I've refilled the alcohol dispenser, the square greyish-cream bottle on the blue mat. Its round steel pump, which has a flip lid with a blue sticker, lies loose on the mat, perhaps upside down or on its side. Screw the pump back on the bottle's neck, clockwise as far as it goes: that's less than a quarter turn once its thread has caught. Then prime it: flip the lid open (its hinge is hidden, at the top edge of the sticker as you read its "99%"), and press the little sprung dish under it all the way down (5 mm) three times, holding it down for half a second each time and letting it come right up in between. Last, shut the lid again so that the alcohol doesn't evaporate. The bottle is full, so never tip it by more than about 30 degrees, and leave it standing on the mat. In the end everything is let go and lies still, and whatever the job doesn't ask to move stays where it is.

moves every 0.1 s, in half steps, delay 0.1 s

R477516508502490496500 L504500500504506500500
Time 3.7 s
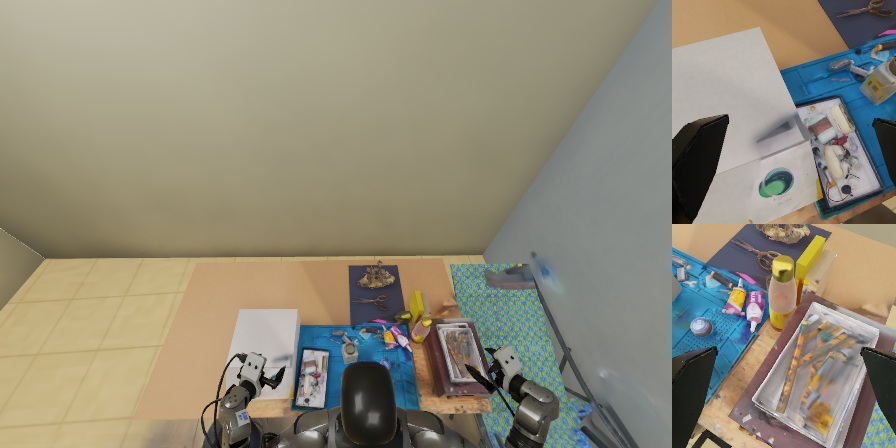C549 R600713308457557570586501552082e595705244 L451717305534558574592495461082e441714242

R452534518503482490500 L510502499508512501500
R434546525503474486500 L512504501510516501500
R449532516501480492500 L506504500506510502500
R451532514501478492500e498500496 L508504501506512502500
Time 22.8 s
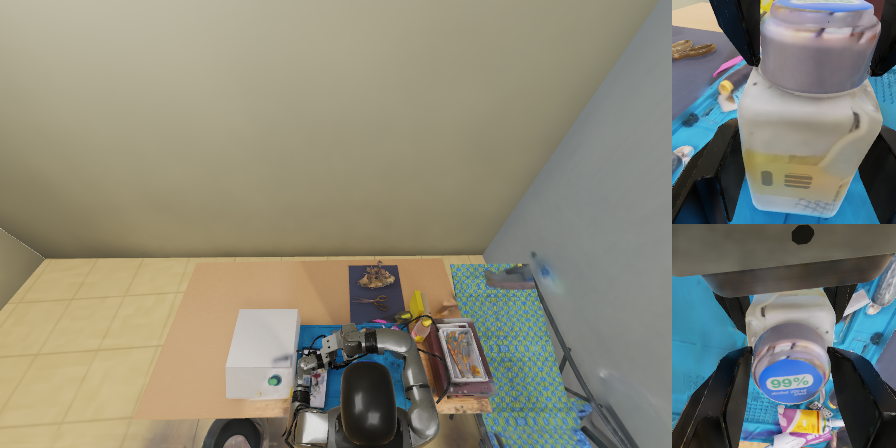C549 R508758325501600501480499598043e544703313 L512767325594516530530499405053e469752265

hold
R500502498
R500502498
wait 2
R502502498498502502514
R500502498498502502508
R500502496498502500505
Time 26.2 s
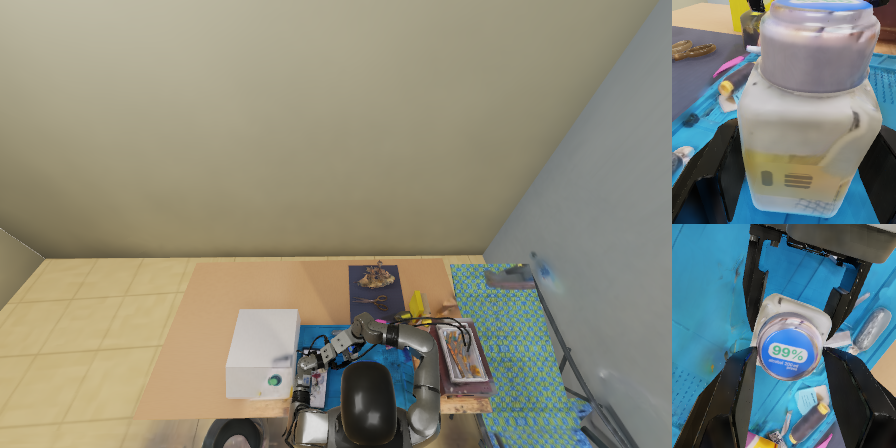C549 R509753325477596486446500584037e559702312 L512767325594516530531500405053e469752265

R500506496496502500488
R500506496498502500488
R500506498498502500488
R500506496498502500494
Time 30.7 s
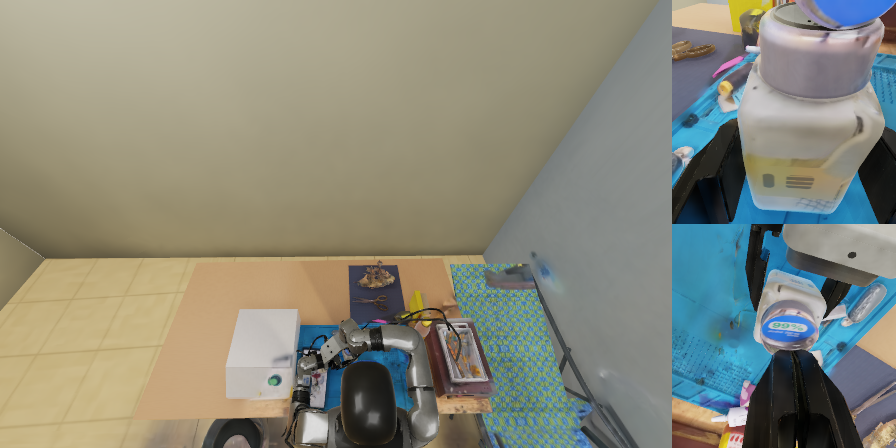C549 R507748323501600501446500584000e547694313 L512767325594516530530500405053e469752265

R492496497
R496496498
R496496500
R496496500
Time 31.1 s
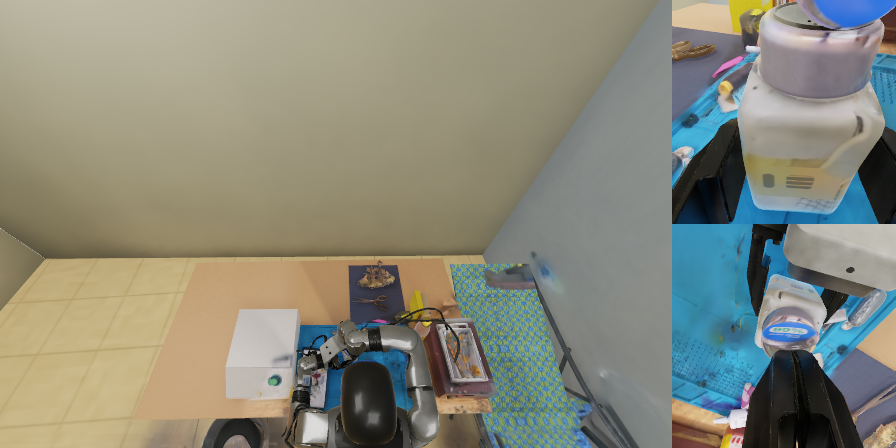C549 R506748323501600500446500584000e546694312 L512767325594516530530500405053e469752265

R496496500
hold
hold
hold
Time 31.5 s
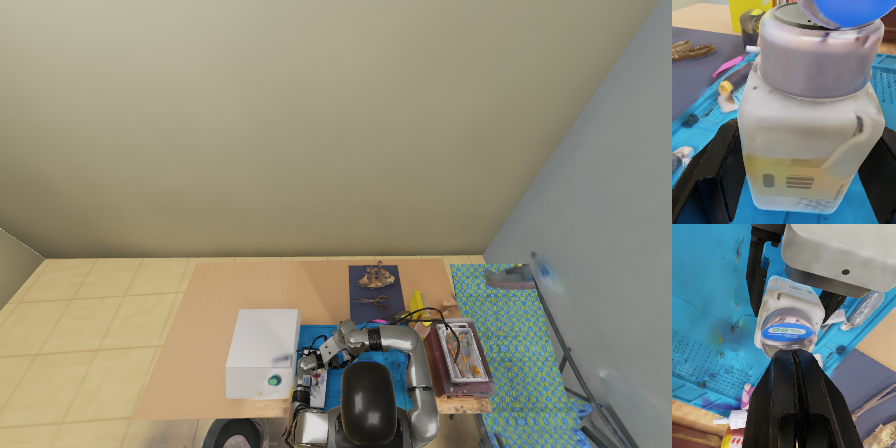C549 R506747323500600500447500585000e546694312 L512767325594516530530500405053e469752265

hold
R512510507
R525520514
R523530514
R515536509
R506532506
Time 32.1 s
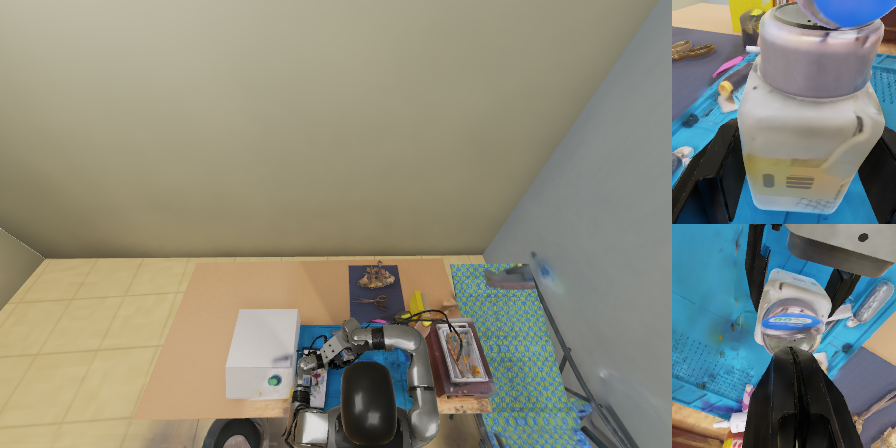C549 R509750324500600499448501585000e549695313 L512767325594516530530500405053e469752265

R504528504
R504526504
R504526502
R504522502
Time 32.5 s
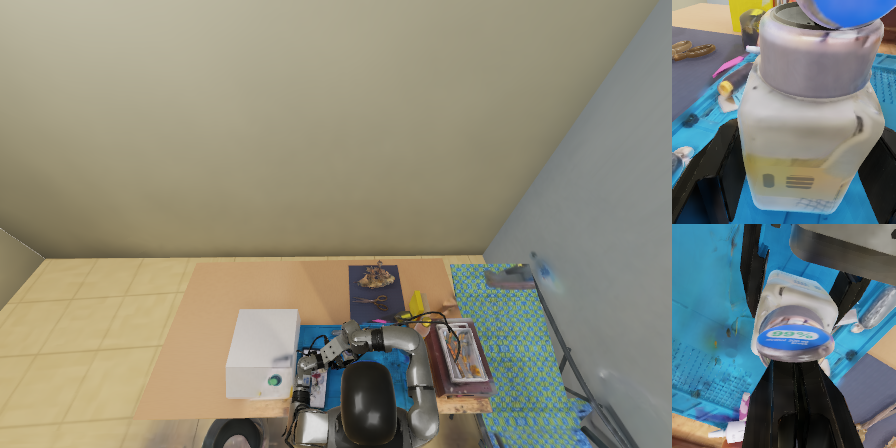C549 R509754324500600499447501585000e549698313 L512767325594516530530500405053e469752265

R504520502
R504516502
R504516500
R504516500
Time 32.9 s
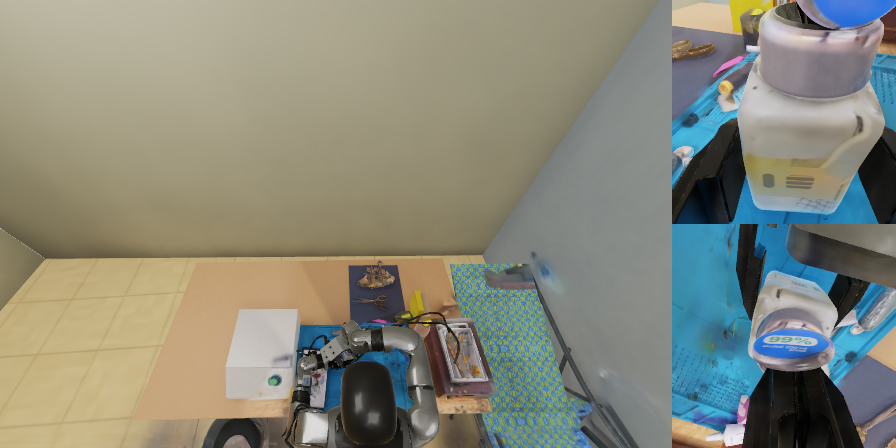C549 R509755325500600500447500585000e549699313 L512767325594516530530500405053e469752265

R504514500
R504516500
R504516500
R504514500
R506514500
R504494498
R504476498
R506478498
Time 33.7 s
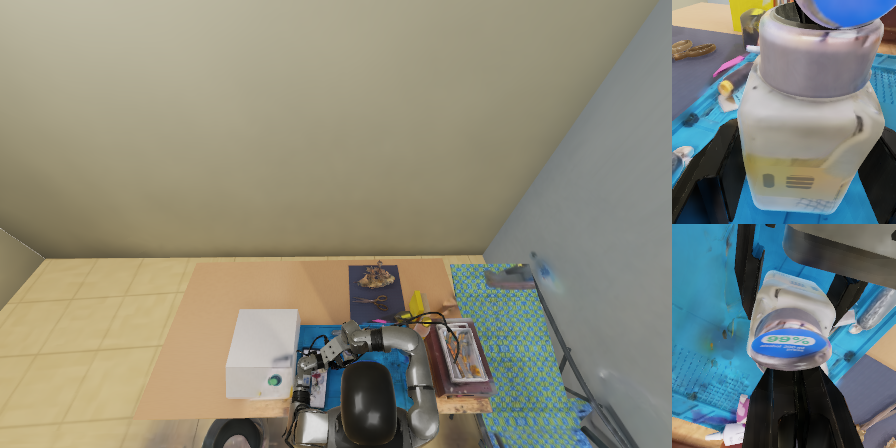C549 R509755325500600500448500585000e548699313 L512767325594516530531499405053e469752265

R504490498
hold
hold
R502510500
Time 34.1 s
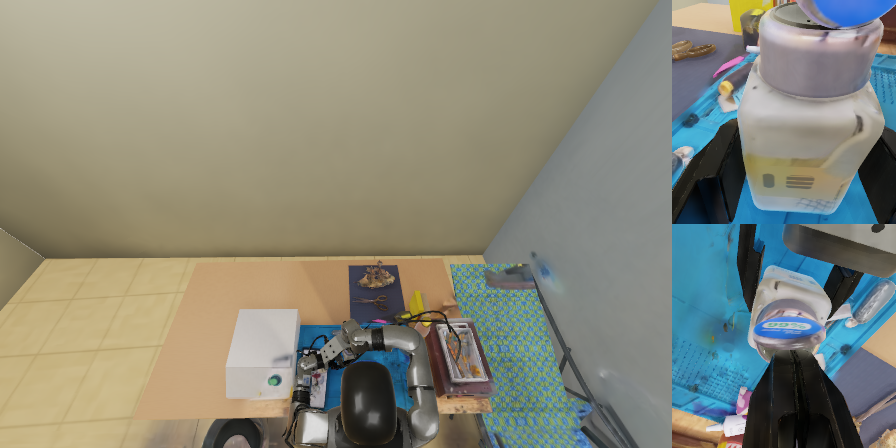C549 R509752325500600501447499585000e549697313 L512767325594516530530500405053e469752265

R502520500
R502524500
R502526500
R504522500
R504520500
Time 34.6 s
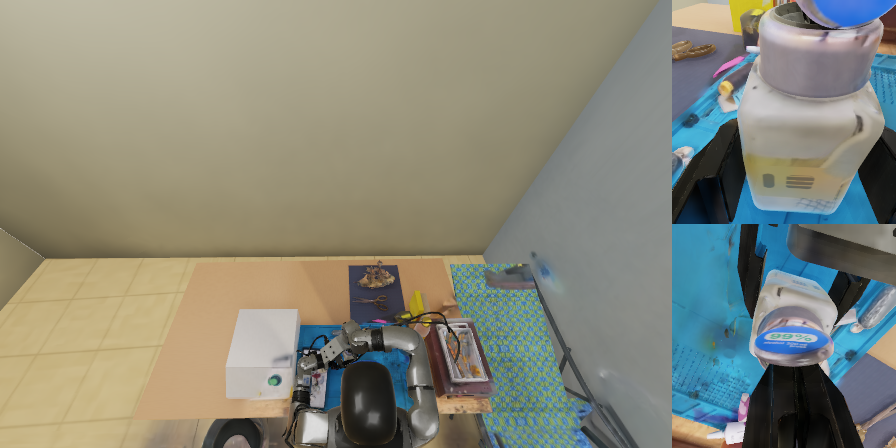C549 R509755325500600500448500585000e549698313 L512767325594516530530500405052e469752265

R504516500
R504516500
R504516500
R504516500
R504516500
R504514500
R504516498
R504516498
R504494500
R504474500
R504478498
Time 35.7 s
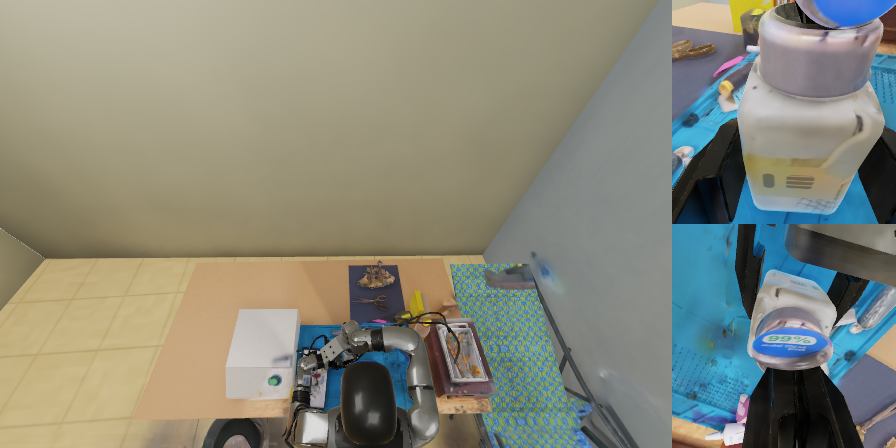C549 R509754325500600501447499585000e549698313 L512767325594516530531500405052e469752265

R502490496
R500500496
hold
R500508498
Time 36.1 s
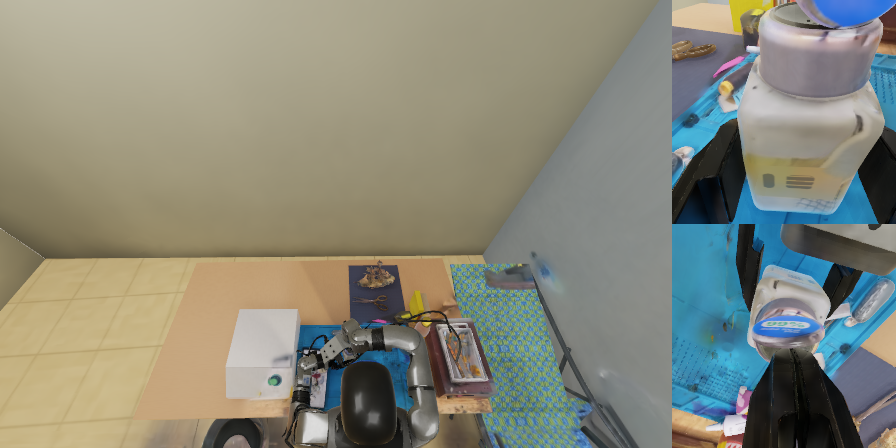C549 R509752325500600501447499585000e549697313 L512767325594516530531500405052e469752265

R500514498
R502518498
R502514500
R502514500
R502516500
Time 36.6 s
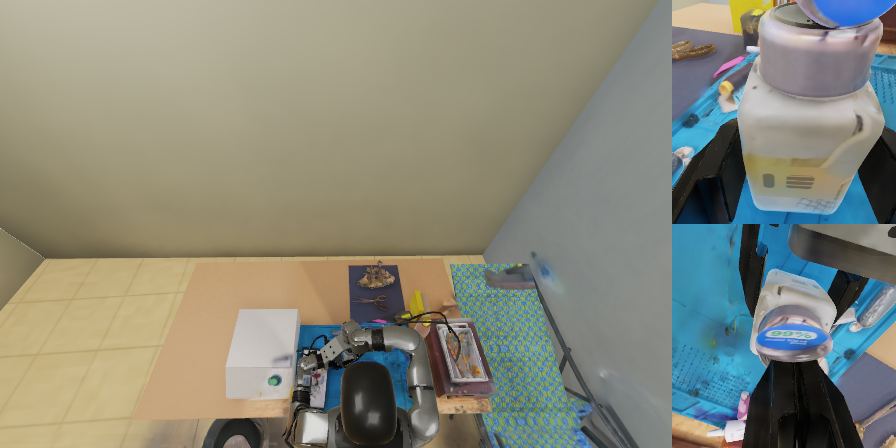C549 R509754325500600500447500585000e549698313 L512767325594516530531500405052e469752265

R504518500
R504518500
R504518500
R504518500
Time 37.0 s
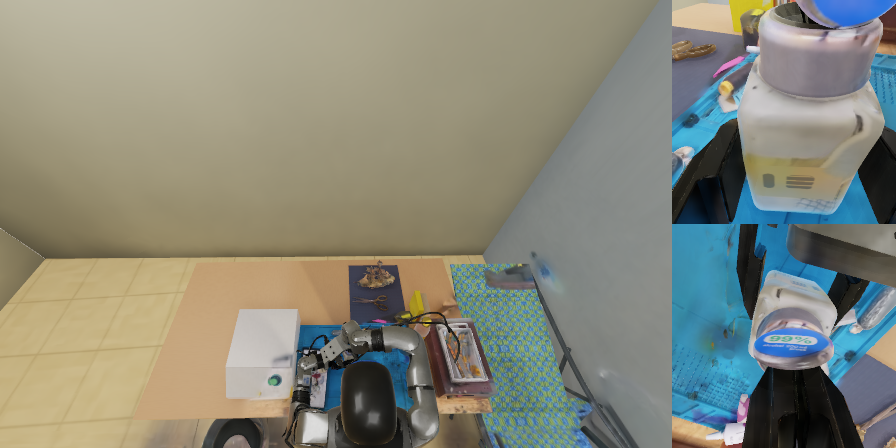C549 R509755325499600500447500585000e549698313 L512767325594516530531500405052e469752265

R504516500
R504516500
R504516498
R504516498
R504516498
R504514498
R504514498
R504516498
R504516498
R504514498
R504492498
R504470498
R504450498
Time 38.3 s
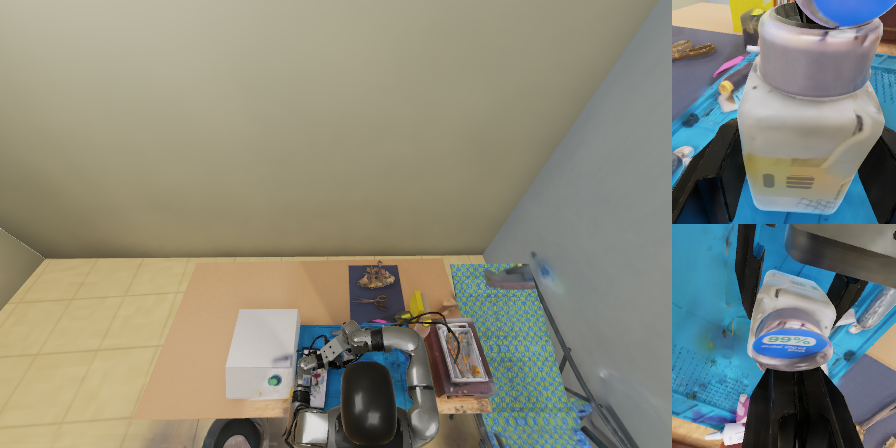C549 R509754325500600501447499585000e549698313 L512767325594516530531500405052e469752265

R500442496
R489450489
R481462483
R470480478
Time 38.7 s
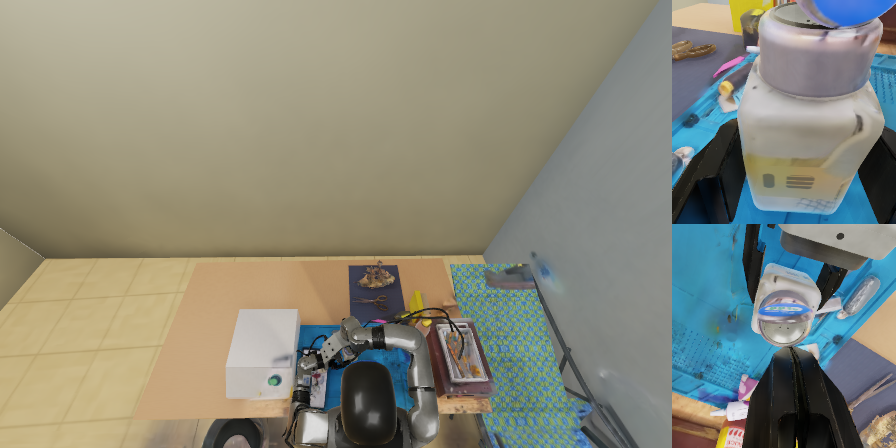C549 R508745325500600502446499584000e548692312 L512767325594516530531500405052e469752265

R464492475
R469510480
R477520488
R494524500
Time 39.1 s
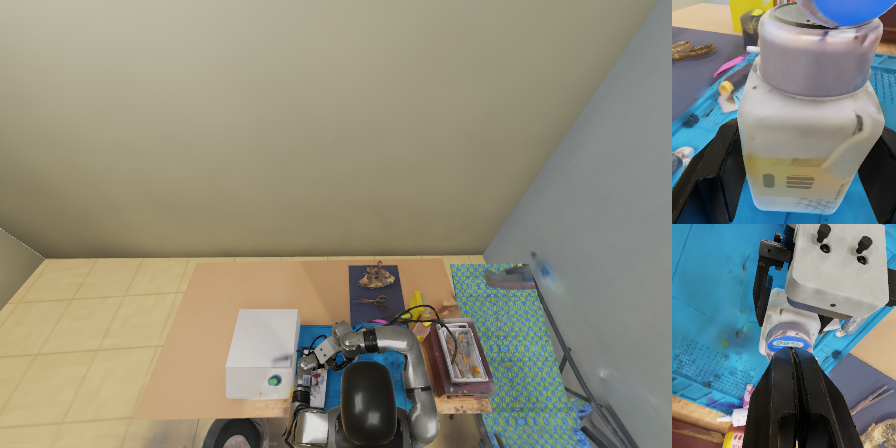C549 R502744320501600500446500584000e543691312 L512767325594516530530500405052e469752265

R507524509
R525516518
R534512523
R534510525
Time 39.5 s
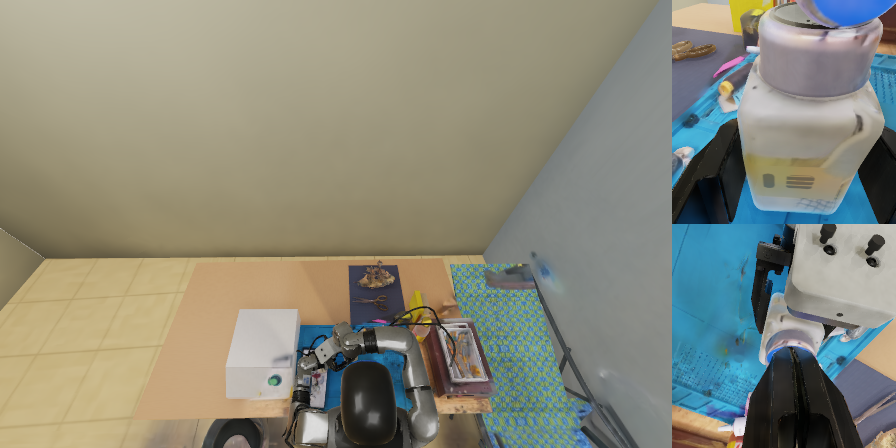C549 R503747321500600499448501585000e543694312 L512767325594516530530500405052e469752265

R532512522
R527518518
R523524516
R517528511
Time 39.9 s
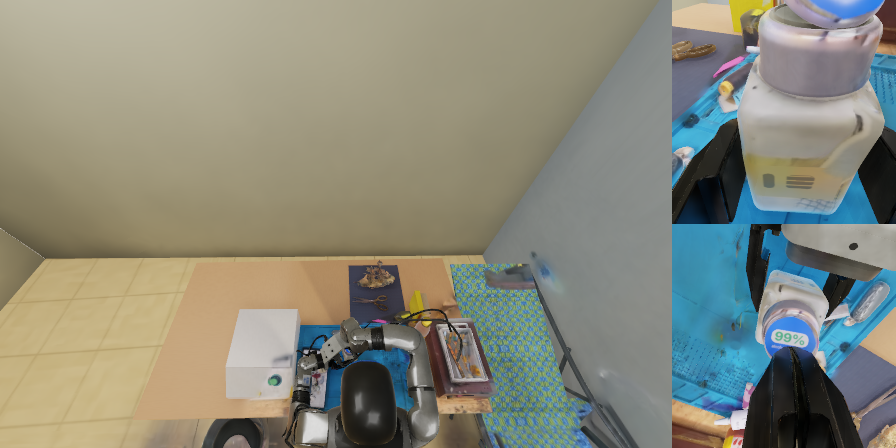C549 R508749324500600499448501585000e548694313 L512767325594516530530500405052e469752265

R511528509
R508524507
R506518506
R502512504
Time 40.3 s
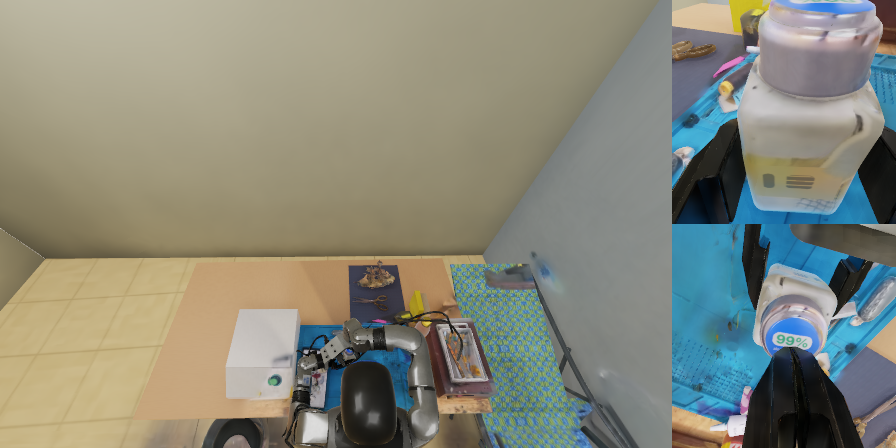C549 R510752325500600499448501585000e550697313 L512767325594516530531500405052e469752265

R502510502
R504510502
R504510502
R504496502
R504482500
R504468500500498498520 L500500500500500500514
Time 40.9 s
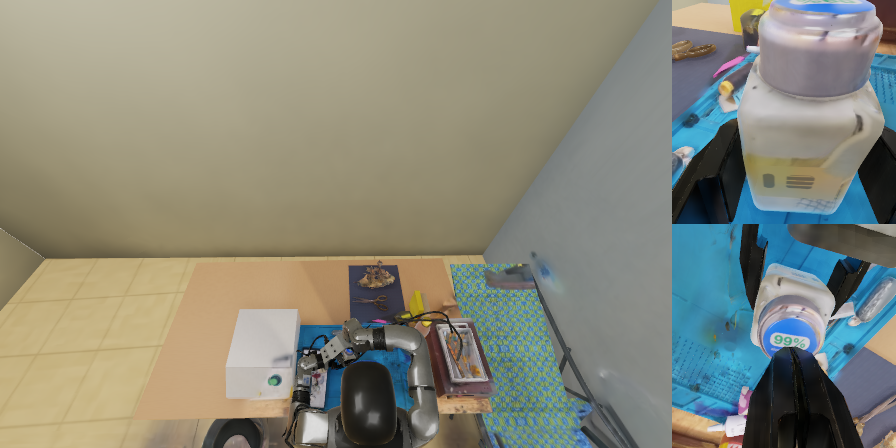C549 R510752325500600500447500585000e550696313 L512767325594516530531500405052e469752265

R502460500500500498520 L500498500500500500505
R498460498498500500533 L500496500500500500527
R498462498498500500523 L502488502502502498522
R500466500498500502532 L500486502504488498513
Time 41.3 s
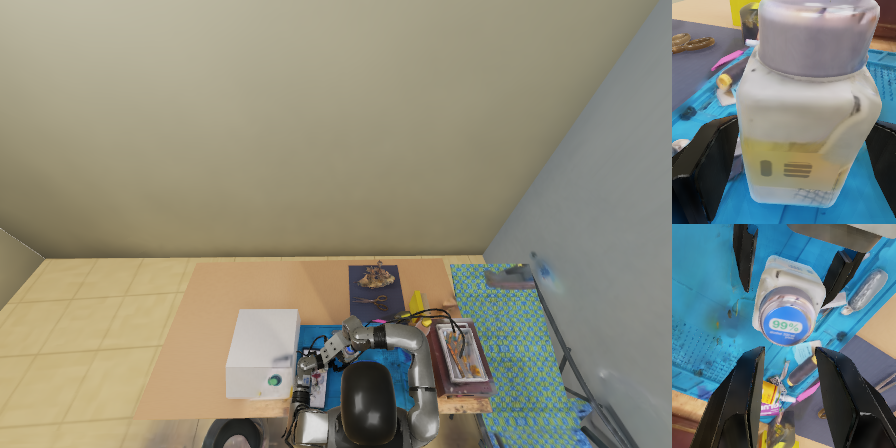C549 R510746326501600501446500584034e550692312 L512768325594517530531498405073e469752264

R500470500498500502522 L496486502504474498500
R500474500498502502532 L490480499506462498500
R498474500500502502522 L484476499506460500500
R500478500500502500512e499474492 L477470492506458500500
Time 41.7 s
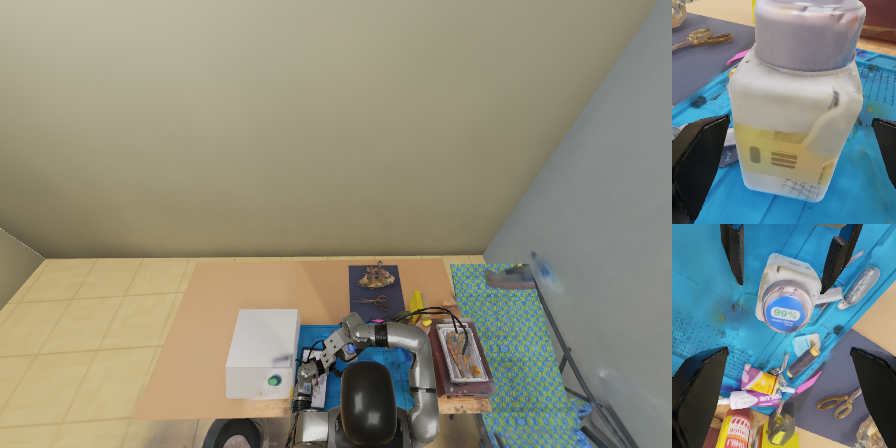C549 R510741326501600501446500584075e550689312 L510767324588517544545496411081e470752258

R500482500e499474492 L475466486506460500500
R502492500 L483472491508474501500
R504498500 L486472493508484501500
R504496502 L487476491506488500500
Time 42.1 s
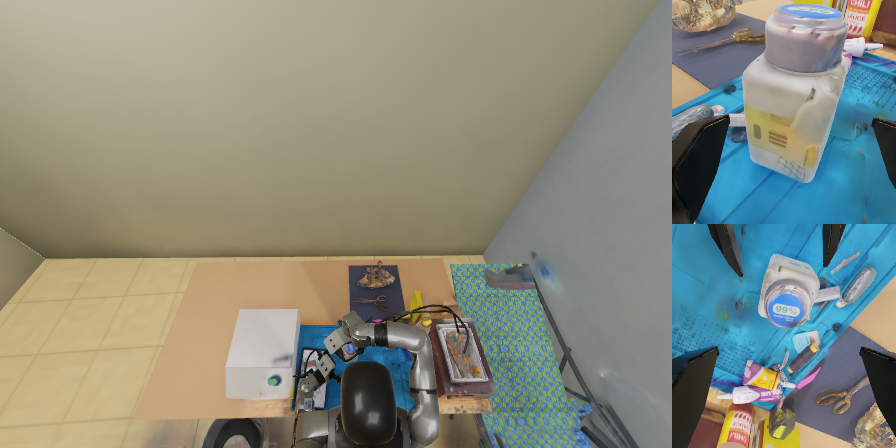C549 R510739325501600500446501584081e550686311 L507765321577517562563497422081e474751247

R502496502 L489478485504490498500
R502496502 L491480489504492498500
R502496502 L494482494506494498500
R502496502 L496484494504496498500
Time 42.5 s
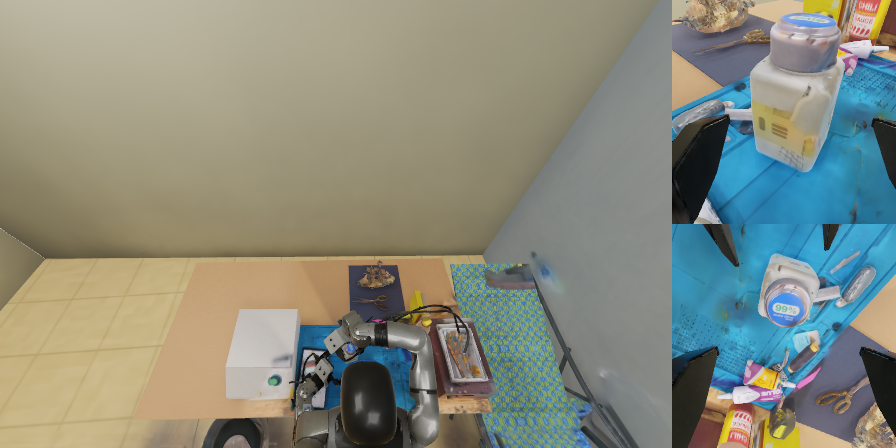C549 R510739325501600500447501585081e550686311 L504763319573518566567498426081e474750243

L496484494
Re500486496 L494484494
Re500486494 L494484494
L495484492504498498500
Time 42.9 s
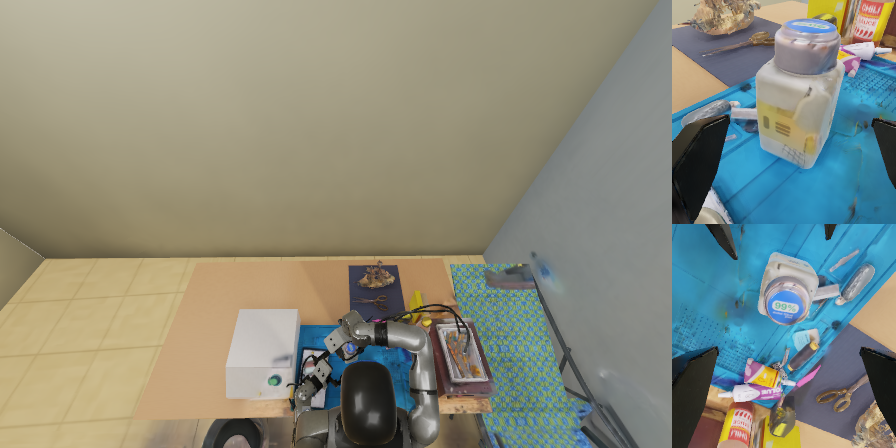C549 R510738326501600500447500585081e549685311 L503762318572517567569499427081e474749241

R502504498 L498486494
L500488496
L504488500
L504488500
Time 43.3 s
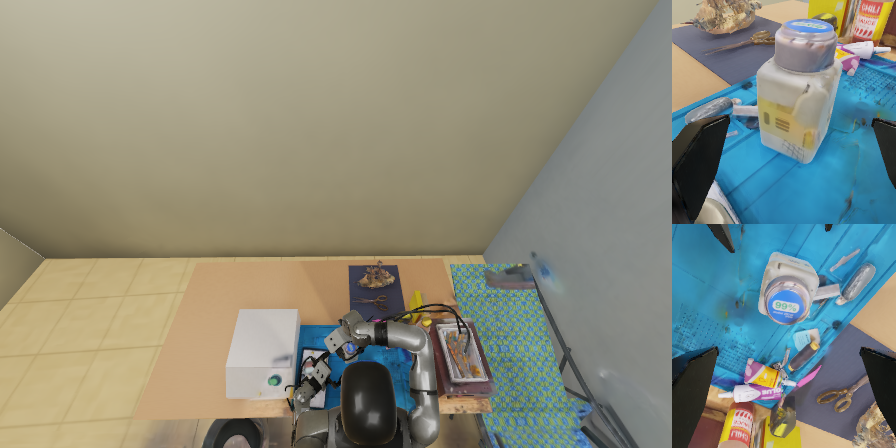C549 R510738326501600500447501585081e549684310 L502761317571518568569499428081e474748240

L504490500
L504490500
L502492500
L502494498
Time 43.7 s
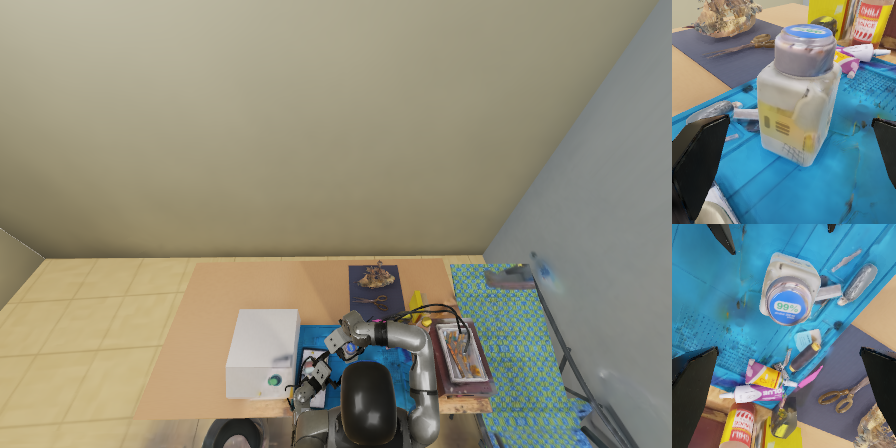C549 R510738325501600500447501585081e549684310 L502760317571517568569500428081e474748240

L502496500
hold
hold
hold
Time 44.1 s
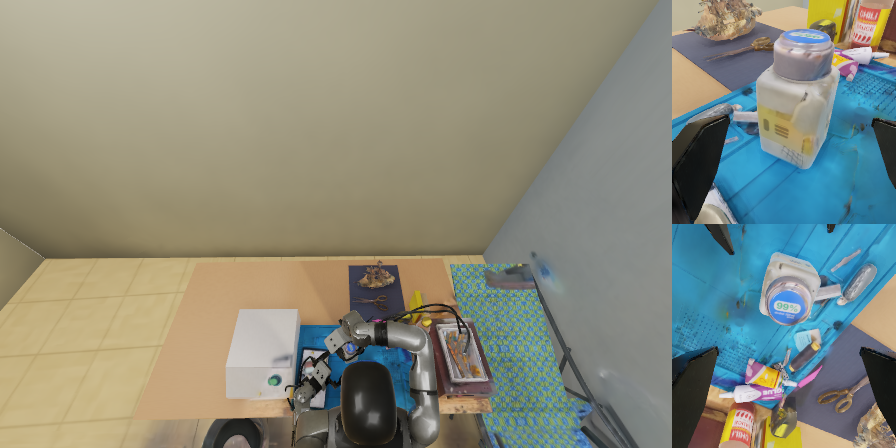C549 R510738325501600500447501585081e549684310 L502760317571516568569500428081e475748240

hold
hold
hold
hold
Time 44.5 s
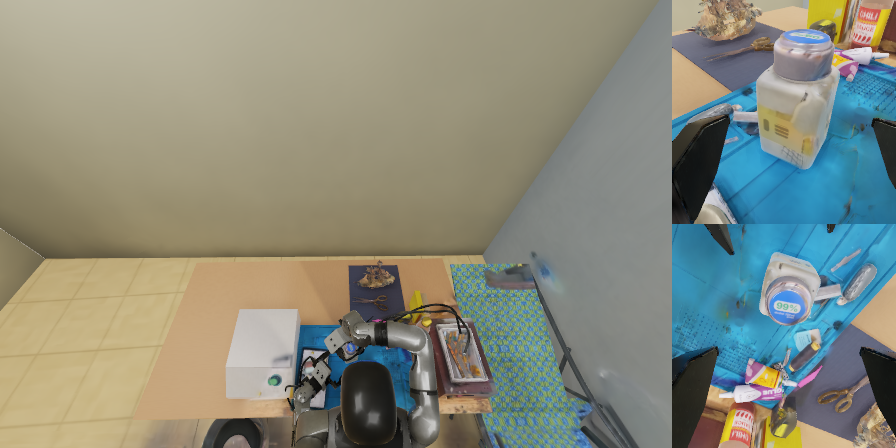C549 R510738325501600500447501585081e549684310 L502760317571516568569500428081e475748240

hold
hold
hold
hold
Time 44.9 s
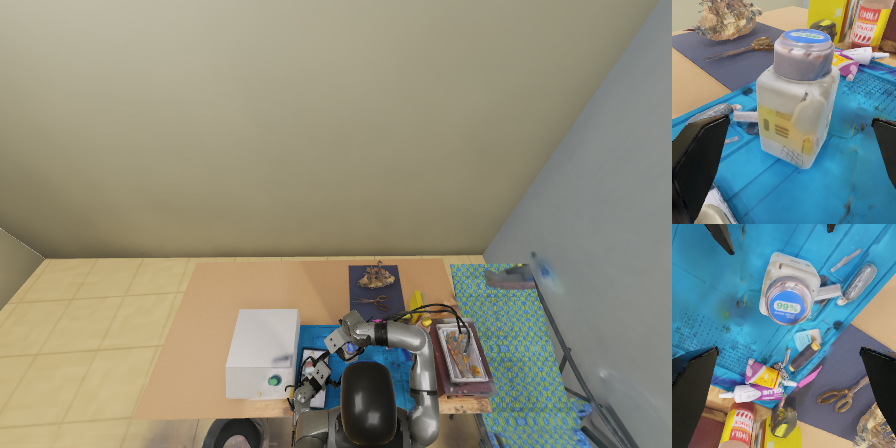C549 R510738325501600500447501585081e549684310 L502760317571516568569499428081e475748240

hold
hold
hold
hold
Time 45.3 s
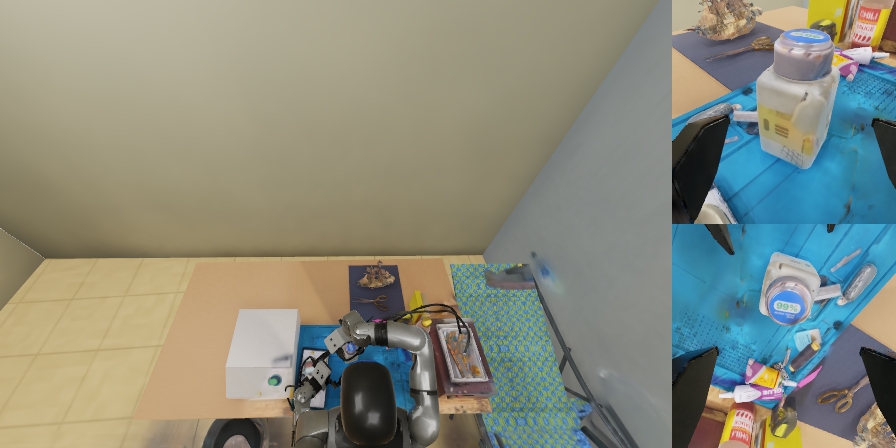C549 R510738325501600500447501585081e549684310 L502760317571516568569499428081e475748240

done
